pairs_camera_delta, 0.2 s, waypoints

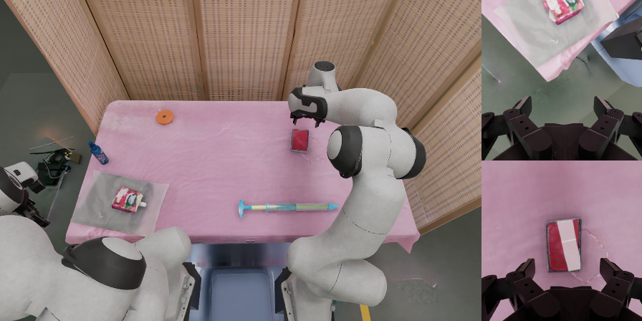R 287 -161 1265, 0 50 87, 98 15 -9, 85. L -615 163 869, -2 51 86, 74 59 -34, 85. Camera 1131, 2 -51 -86

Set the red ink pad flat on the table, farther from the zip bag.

R: position x=-2 y=+4 z=-2 rotation rx=-0.6 ry=-1.0 rz=+0.2 | L: position x=+0 y=+0 z=+0 grip=+1
